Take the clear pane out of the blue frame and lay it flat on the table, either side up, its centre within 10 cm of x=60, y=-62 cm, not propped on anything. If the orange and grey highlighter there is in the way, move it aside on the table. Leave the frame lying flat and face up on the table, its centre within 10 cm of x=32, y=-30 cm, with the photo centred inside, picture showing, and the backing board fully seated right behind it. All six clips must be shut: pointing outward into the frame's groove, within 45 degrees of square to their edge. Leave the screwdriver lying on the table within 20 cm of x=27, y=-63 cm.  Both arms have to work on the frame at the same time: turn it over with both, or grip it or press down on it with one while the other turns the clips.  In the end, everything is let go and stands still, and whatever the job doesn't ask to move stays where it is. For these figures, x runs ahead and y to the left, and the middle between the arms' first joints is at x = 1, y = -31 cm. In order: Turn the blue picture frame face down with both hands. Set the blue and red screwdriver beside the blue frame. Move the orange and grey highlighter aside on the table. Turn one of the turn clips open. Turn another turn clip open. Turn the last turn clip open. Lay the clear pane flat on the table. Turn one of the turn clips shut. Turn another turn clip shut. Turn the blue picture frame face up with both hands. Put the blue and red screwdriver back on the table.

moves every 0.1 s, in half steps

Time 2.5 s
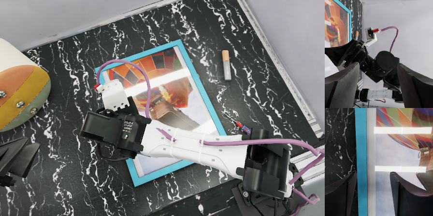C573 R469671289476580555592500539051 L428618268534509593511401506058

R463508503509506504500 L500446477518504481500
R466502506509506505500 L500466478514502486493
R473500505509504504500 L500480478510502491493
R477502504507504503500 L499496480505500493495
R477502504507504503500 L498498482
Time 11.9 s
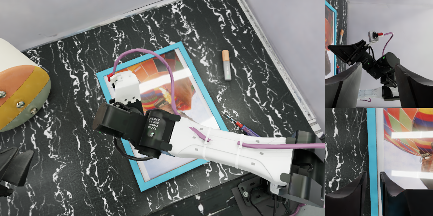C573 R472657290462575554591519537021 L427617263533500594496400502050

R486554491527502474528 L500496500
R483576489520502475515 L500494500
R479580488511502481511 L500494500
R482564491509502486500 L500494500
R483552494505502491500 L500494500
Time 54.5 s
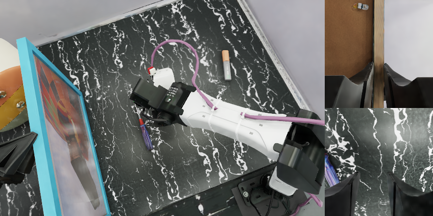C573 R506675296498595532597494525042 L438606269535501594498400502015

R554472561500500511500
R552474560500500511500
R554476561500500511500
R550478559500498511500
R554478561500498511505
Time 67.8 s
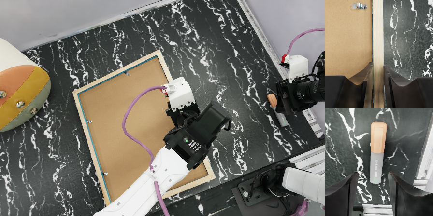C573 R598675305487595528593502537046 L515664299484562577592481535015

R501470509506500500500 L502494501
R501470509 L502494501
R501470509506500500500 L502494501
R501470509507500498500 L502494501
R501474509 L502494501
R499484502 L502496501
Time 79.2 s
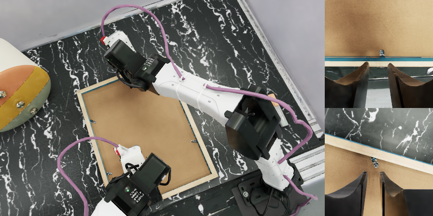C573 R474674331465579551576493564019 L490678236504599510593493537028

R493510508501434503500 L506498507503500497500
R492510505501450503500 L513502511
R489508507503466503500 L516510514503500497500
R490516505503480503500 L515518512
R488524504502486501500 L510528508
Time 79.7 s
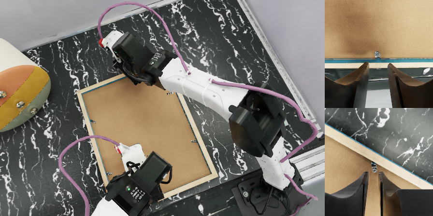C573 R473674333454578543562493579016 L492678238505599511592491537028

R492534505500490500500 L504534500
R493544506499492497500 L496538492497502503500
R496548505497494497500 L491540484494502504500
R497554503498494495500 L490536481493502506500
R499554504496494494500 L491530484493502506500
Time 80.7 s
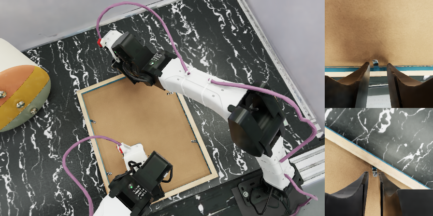C573 R471674334452576543560493580016 L492682238505599511592491537023

R503552499494496493493 L492518486494502504483
R505538498496496494493 L495512490497502503489
R503516497499492497486 L498506495499508502484
R501510492497486497491 L495504496499514502491
R501512485495476496494 L493504495501526503494
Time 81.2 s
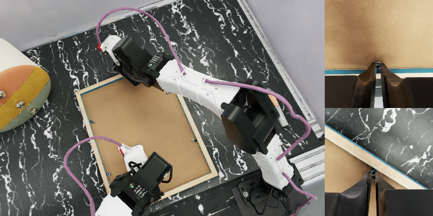C573 R471679333451577540556493583007 L492683238505599511593491536007

R501512479493466495494 L493504495501538503494
R504514478493458495494 L493504495502550505494
R507514477491454495494 L493504495502558505494
R507514475489452494494 L494504498502562505494
R510516474488450491494 L494504498502564505494
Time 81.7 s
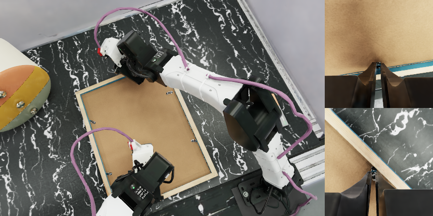C573 R470679332443577528536493593007 L492683238508599512599491511007

R511516472486448491494 L494504498502564505494
R514518469486448491494 L494504498502566505494
R516518468486448491494 L494504498502566505494
R519518467485450490494 L496504499502566507494
R520518465485448488494 L496504499502568507494
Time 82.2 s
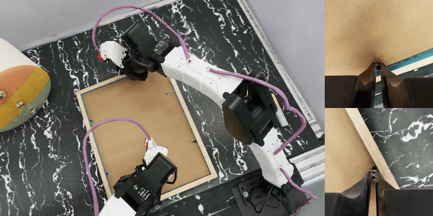C573 R471679332439578511511495599007 L492683238511599511598492481007

R523520462483448487494 L498504499502568505494
R519516471487462489494 L496504499502558505494
R516514480488474491494 L496504499502548505494
R512512485490484492494 L494504498500538504494
R510510491491490495494 L494504498500532504494
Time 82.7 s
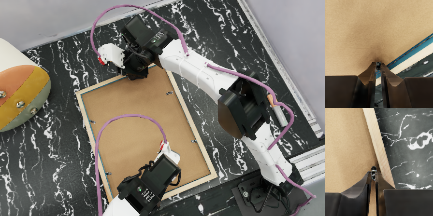C573 R471679331439579496489496599007 L492683237513599510588493454007

R505508498493494495494 L494504498499528504494
R504506501495496496494 L494504498498526506494
R504506500495498496494 L494504498500536506494
R506508500495500496494 L496504499500548506494
R508508501 L496504499502558505494
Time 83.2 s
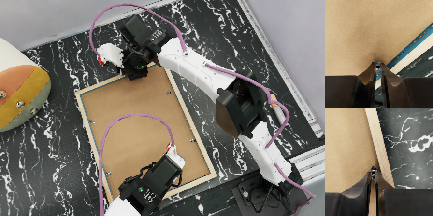C573 R470679331439579493486497599007 L492683238514599509579495439007

R508508501 L496504499502564505494
R508508501 L497504497502556505494
R508508501 L498504495500546504494
R509506499 L498504495500532504494
R509506499 L498504495499522504494
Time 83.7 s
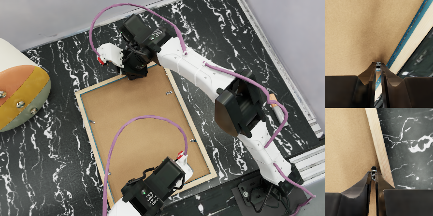C573 R470679331439579493486498599007 L492683237515599508564497423007

R509506499 L496504494499514504494
R508506501 L496504494497512503494
R509506499 L496504494497510503494
R507506498 L496504494497508503494
R506506500 L496504494497508503494
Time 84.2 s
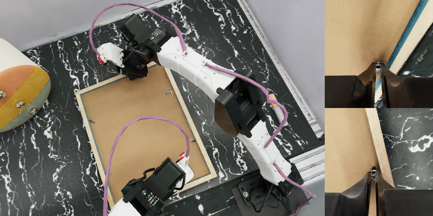C573 R470679331439579492486499599007 L492683237515599508561497421007

R507506498 L496504494497506503494
R506506500 L496504494497506503494
R506506500 L496504494497506503494
R504506500 L496504494497506503494
R504506500 L496504494497506503494
R508500496497500497514 L495500492496506505514
R508494495498500495507 L492498488493506506507
R508490495498500495506 L490494488493506506505
R505484491 L495488485492506504500
R504476491 L496482488493506502500
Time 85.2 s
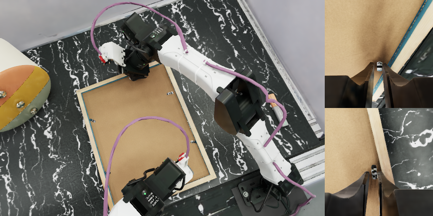C573 R472679331441581492487501599014 L491683237512599508560499420013

R500470489498498499500 L498476489493504502500
R499462487 L499468487493504502500
R497454486498498499500 L499460487493504502500
R498444489503494499500 L503452493494512498500
R499436491507492498500 L509446499498520495500
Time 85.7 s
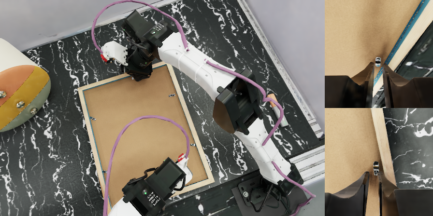C573 R475679331446584490489505599014 L489681236509599505560499420013

R515436489514486492500 L500446511502528490500
R533438487519482484500 L489448519504536489500
R545440483523478479500 L462456528504538489505
R549434482527476478500 L439460537504536489505
R533432485526478486500 L446468531502528488500
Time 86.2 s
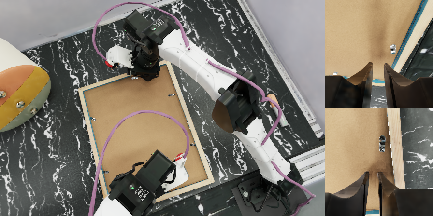C573 R486679330463592491483503598014 L483676241511599506547500412017

R540426472522478487507 L443478526502524490500
R545420466522480487507 L442486519501522492500
R557422455519480484506 L431490523501518492500
R539424463518482492500 L448488519501516492500
R538430467519482490500 L454488521501514492507
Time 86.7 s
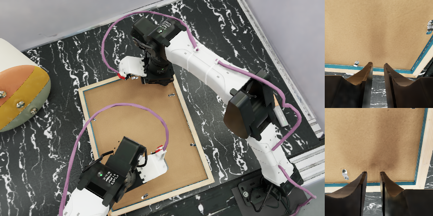C573 R500676325480598493477503597020 L471675247511599506542501409018

R533440468518482487500 L461490519504514491507
R537448465516482485500 L458492521504510491505
R521446467514484490500 L467494515504508491500
R507450469514482492506 L477496515504508491500
R495452473513482494506 L484500513504508491500
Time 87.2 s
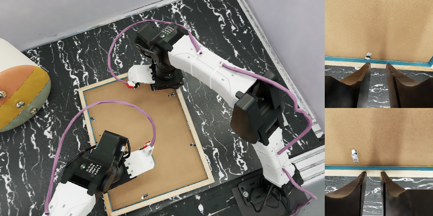C573 R509676322495600495472504596023 L462676250511599505540501408024

R492458471512482496500 L485502511504506491500
R492460469510484495500 L489502513504506491500
R488460474508486501500 L496500509504506491500
R481458478509488504500 L502500505502506490500
R475462482508488507500 L505506498499506491500
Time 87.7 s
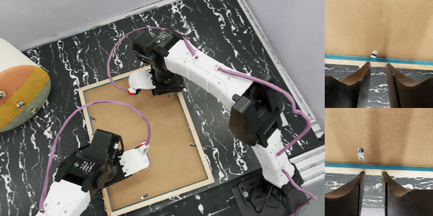C573 R511677320502600496469504595025 L459678252511599506539501408024

R469468480506486507500 L505508491497506490500
R467474479504486506500 L505510491496506492500
R467474479504486506500 L507508494497506490500
R468474482504488506500 L507502498497504490500
R470474484505490508500 L508500501499504491500
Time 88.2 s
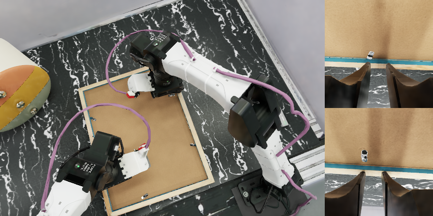C573 R510677319504600497467504594025 L459680250511599504538500407024

R469474486505490508500 L508498501499502491500
R468474488505490510500 L508498501499502491500
R468474488505490510500 L508498501499502491500
R472474489505492510500 L508498501499502491500
R477474493505494510500 L506498500500502494500
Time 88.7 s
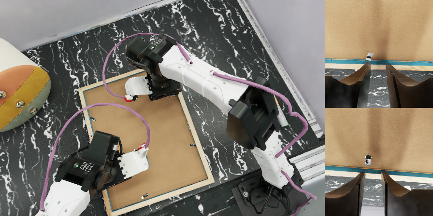C573 R508677317504600497463504593025 L459680250514599503537498407024

R485476501503498510500 L504498501
R490476505504500508500
R492478505504502508500
R497484503502502505500
R500492500
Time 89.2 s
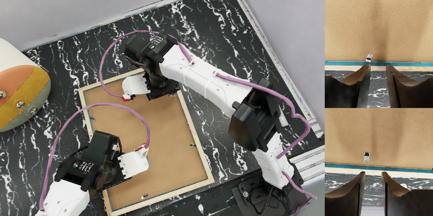C573 R506673318500600499462501593025 L460680250515599503537497407024

hold
R503508499
R503508499
R503508499
R501508498
R503508499
R503508499
R502508501
R503508499
R503506499
R503506499
R503506499
R503506499
R503506499 L499500504502516501500
R503506499 L500500506502532501500
R500506500500504500500 L501500509504546501500
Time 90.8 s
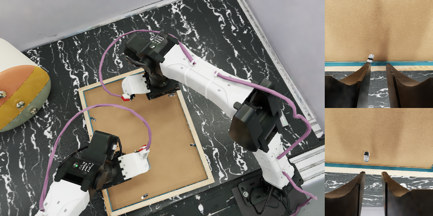C573 R506673317500600499462500593025 L460680251515599503530498405024

R497506501500506500500 L500502511504554501500
R496508494501510503500 L503502514504556501495
R493510489501510503500 L505504515504556501495
R492510488501508503500 L505506515503542499500
R486502491504506506500 L505508515503528499500
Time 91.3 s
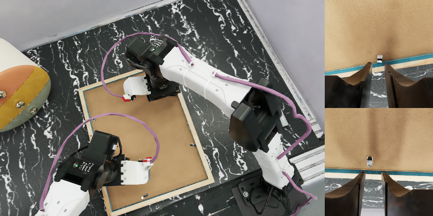C573 R507676316501600498467502594025 L459680253515599503505502400020

R483502494504502506500 L504514512501518498500
R485508494504500506500 L501522509501510498500
R491508496503500503500 L496530500496506499500
R495510496 L493538491492504499500
R497504497 L492536486489502500500
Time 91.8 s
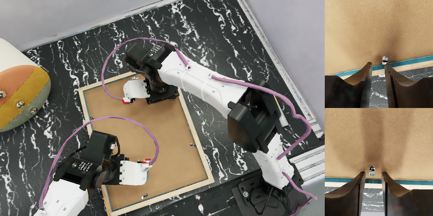C573 R507680315501600498468502595025 L458681255515599505499505400019

R497502497501498503500 L495534485489502500500
R494494498 L499526487489502500500
R494494498 L499526485489502500500
R494494498 L499526485489502500500
R494494498 L499526485489502500500
R494494498501498503493 L499526485489502500500
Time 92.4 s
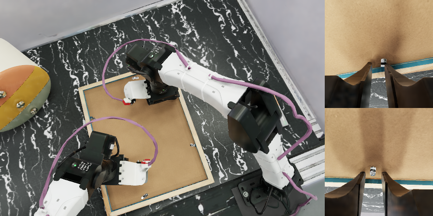C573 R507681315501600498469502595025 L458682254515599505499505400019

R494494498501498503493 L499524485489502500500
R494496498501498503484 L499522485489502500489
R498502495498498499488 L501516485492502499489
R498504493498504499483 L502510488494496498484
R501504498500512500491 L502510494496488499492
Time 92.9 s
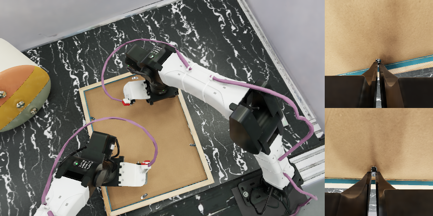C573 R506679314501600499469502595007 L457684252515599500499501400001

R500504500502526501494 L501510496496476499500
R500504500502536501494 L503510499496464499500
R500504500502548501494 L502510501496452499500
R499504502502554501494 L504510501494446498500
R496504505502560501494 L504510501494442498500
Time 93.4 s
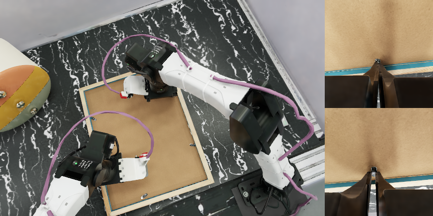C573 R506679315500600502488498599007 L457684252515599503518500402000

R496504505501562503494 L504508501494440498500
R496504505501562503494 L504508501494438498500
R496504505501562503494 L504508501494438500500
R494504504502564501494 L504510501492436499500
R494504504502564501494 L502510501492436499500
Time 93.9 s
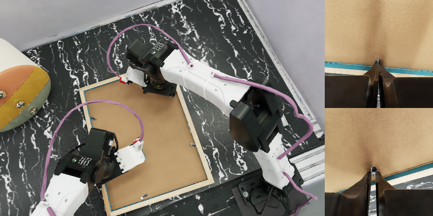C573 R506679316500600505518495598007 L457684253515599505545498411000

R493504506501564503494 L502510501493436497500
R495504507501564503494 L502510501494438498500
R497504507501564503494 L501510503494438500500
R495504507501564503494 L501510503494438500500
R495504507501564503494 L501510503494438500500
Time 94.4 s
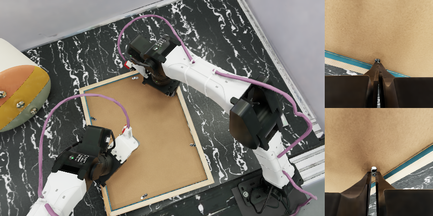C573 R507679317501600508553493584007 L457684253514599508574495432000

R495504507501564503494 L501510503494438500500
R495504509501564503494 L501510503493438502500
R495504509501564503494 L501510503493436502500
R495504509501564503494 L501510503493436502500
R495504507503564503494 L501510503494436500500
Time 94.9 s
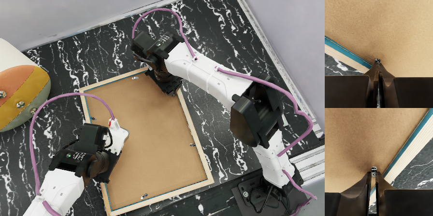C573 R507679318503599510579491561007 L457684253512599509591493460000

R497504507501552503494 L501510503494438500500
R499504508501542503494 L501510503494438500500
R499504508499528502494 L501510503493438502500
R498504506499518502494 L501510503493438502500
R496504505500512500494 L499510502493448502500
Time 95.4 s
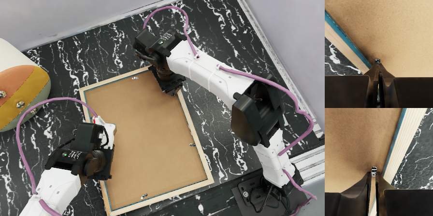C573 R508679318505599510588491546007 L457684253510599510599491492000

R496504505500508500494 L497510501495458502500
R496504505500506500494 L497510501495472502500
R495504507 L497510501497480503500
R495504507 L497510501496486505500
R496504505 L497510501498490506500
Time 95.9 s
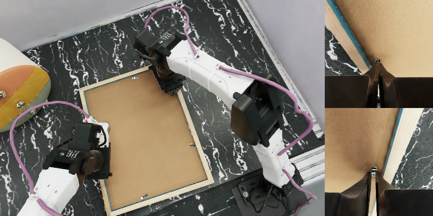C573 R508679318505599509590491543007 L457684253509599510599490504000

R496502505 L497510501498492506500
R497504503 L497510501498494506500
R497502503 L497510501498494506500
R497502503 L497510501498494506500
R497502503 L497510501498494506500
R497502503 L497510501498494506500
R497502503 L497510501498494506500
R497502503 L497510501498494506500
R497502503 L497510501498494506500
R497502503 L497510501498494506500
R497502503 L497510501498494506500
R497502503 L497510501498494506500
R497502503 L497510501498494506500
R497502503 L497510501498494506500
R500496500500500500514 L497504497496494505514
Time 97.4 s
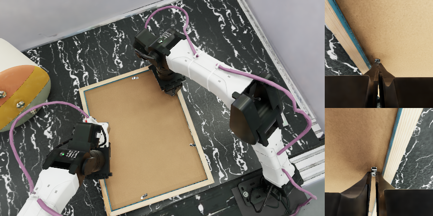C573 R508679318506599509590491543007 L457684253509599510599490505000

R503490497498500499507 L496498494493494506513
R503486497498500499505 L496494492493494506512
R513480494498500495500 L498488493494496504500
R516472491498500493500 L498476499498496506500
R519466490496500492500 L498468499500496504500
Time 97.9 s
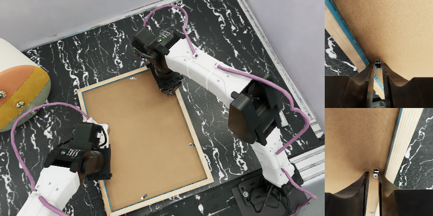C573 R505679319503600509590494542014 L456685252509599507599491506013

R524462488496498492500 L497462501500496504500
R528458483493498489500 L497456503500496504500
R530454483493492489500 L498448510505502504500
R528448487495488490500 L498442516509506504500
R528452489496474492500 L497444520514518503500
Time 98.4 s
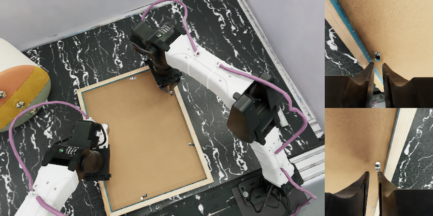C573 R504674320501599510590495543014 L456682251509600504599491505013

R528458489495464490500 L496444522516530504500
R529466485493452489500 L499450521516542502500
R526466486495446490500 L499454519516550502500
R528474483493440489500 L503460514516556502500
R529478479493438489500 L504462512516558502500
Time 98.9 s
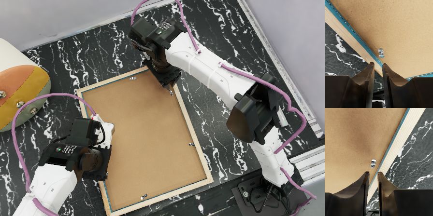C573 R504672321499599510578495563014 L455679252509599504598492483013

R527476478493436489504 L508462514517560500505
R524476477493436489500 L508464512515560499505
R522476474493436489505 L508466512515560499506
R523476472493434489500 L507466511515560499500
R523476472493434489500 L509466510515560499500
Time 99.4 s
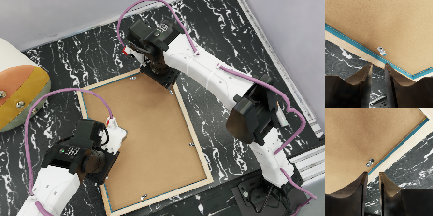C573 R504672321497600508554495584018 L455679252511599504587492451019

R525476473493434489500 L509466510515560499500
R528476472493434489500 L511468506513560499500
R528474470492436488500 L509468505513560499500
R528472470493436489505 L509470505513560499505
R524466470493434491505 L510470508513560499505
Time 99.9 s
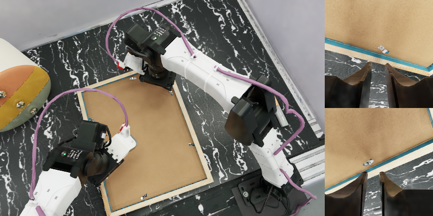C573 R504673320497600505523496597021 L455677253513599504567494426022

R524466470495434492505 L512476509515560499505
R521462472496434494500 L511482511516560497500
R520466475496434494500 L512490509516556497500
R516464480499434497500 L512498509514550497500
R513466481500442500500 L511502504511538498500
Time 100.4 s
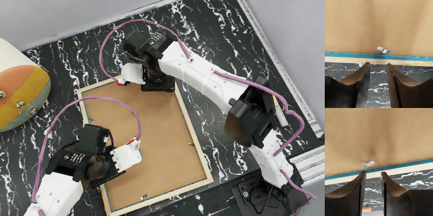C573 R504675319498600502490498600023 L455679252514599501541496409025

R514470480500450500500 L512500502509526499500
R514472480500460500500 L511498500507518498500
R511468483502470501500 L510492502507512498500
R516468480501478498500 L509490505507508498500
R519466477499482497500 L510486508508506496500
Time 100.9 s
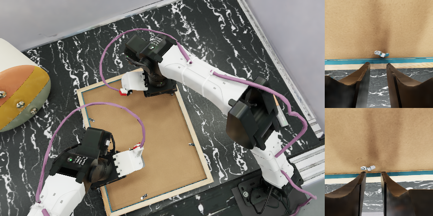C573 R505677319498600500475499597023 L455681251514599500533496406025

R523468472497484497500 L512484509508504496500
R526470471498486495500 L512484509508504496500
R523468472497488497500 L512484507507504498500
R519462477499490497500 L511484506507502498500
R518458479501490498500 L508486507507502498500
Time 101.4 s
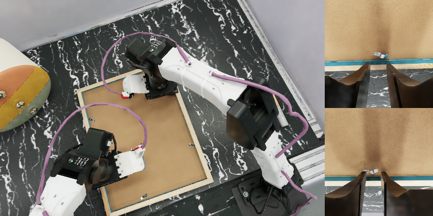C573 R506679318499600499472501596023 L456681251514599501532497405025

R518458481501490498500 L504488508
R518458481501490498500 L500494506
R518458481501490498500 L500496504
R517460483501492498500 L500498504
R516468485 L500498504
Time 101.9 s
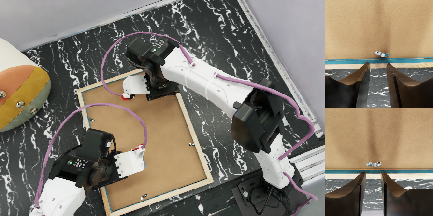C573 R506675316498600500469499595023 L457680252515599503531498405025

R515484489 L500498504
R511500493498500495500 L500498504
R508508496 L501498503
R504508501
R501508503
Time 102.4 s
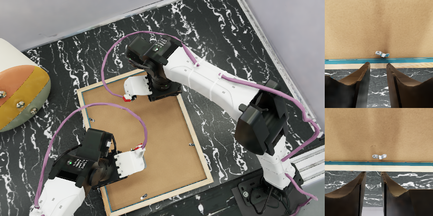C573 R508673315499600499468500595023 L457680252515599503531498405025

R499508502
R499508502
R499508502
R499508502
R499508502
R497508501
R497508501
R497508501
R497506501
R497504501
hold
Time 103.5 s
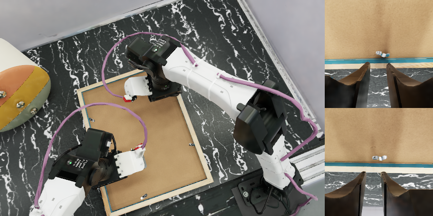C573 R508674315500600499468501595023 L457680252515599503531499405025

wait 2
R488502498500502500500 L511500506500496500500
R478504492 L522500510500492500500
R462508494501500503500 L532502518503494499500
R452502501504498506500 L532508518501496498500
R454494508505498508500 L523514517500498500500
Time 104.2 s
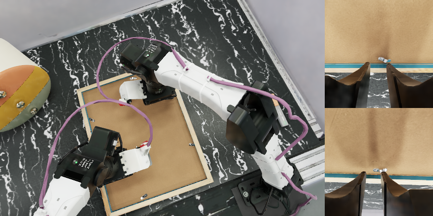C573 R503677314501600499467502594023 L461678254516598506532501405025

R471498510505500508500 L514524509
R484504509504500506500 L507528505
R491504507 L502528501
R497510503499502502500 L496532492492498504500
R503514499 L495536485490498505500
